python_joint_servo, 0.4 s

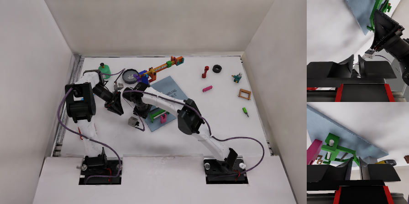R joints 57 146 137 -81 9 -97, 320 79 51, 13 -8 -99, 43 90 -2, 20. L joints 5 121 86 -82 44 24, 275 222 81, -28 -72 -64, 0 -67 75, 17. Camera -169 41 950, 50 1 -87, -1 -100 -1
right.servo_j([0.997, 2.548, 2.398, -1.418, 0.164, -1.695])
right.gripper.move(0.020)
left.servo_j([0.087, 2.120, 1.501, -1.437, 0.762, 0.410])
left.gripper.move(0.017)

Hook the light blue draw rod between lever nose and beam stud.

right.servo_j([1.047, 2.562, 2.500, -1.520, 0.165, -1.642])
left.gripper.move(0.018)
